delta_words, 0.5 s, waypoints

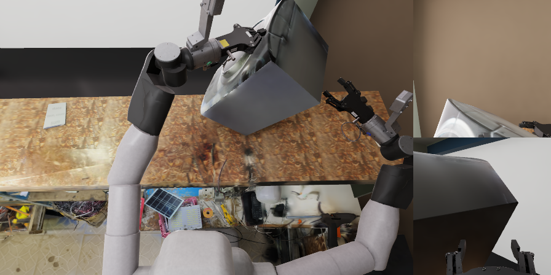R 415 588 471, -65 -14 75, 76 0 65, 70. L 150 421 520, 89 3 46, 46 1 -89, 0. Camera 1207, 1 90 45, 100 -1 0

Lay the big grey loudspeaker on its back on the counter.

R right 0 open 1 L right 30 down 1 near 10 tipnear 1 cw 1 tipleft 2
